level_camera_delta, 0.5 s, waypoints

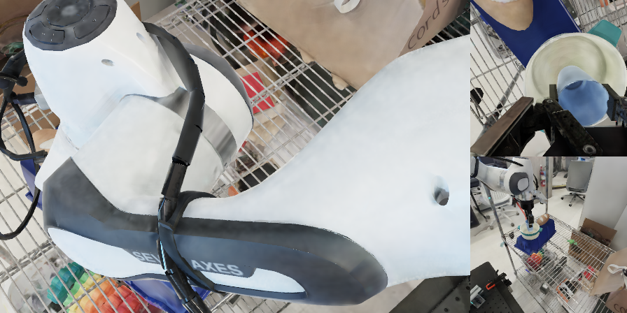R -113 630 273, 1 100 1, 96 -1 27, 50. Camera 855, 0 88 47, 100 0 0

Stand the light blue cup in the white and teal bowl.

R501527502499497501460
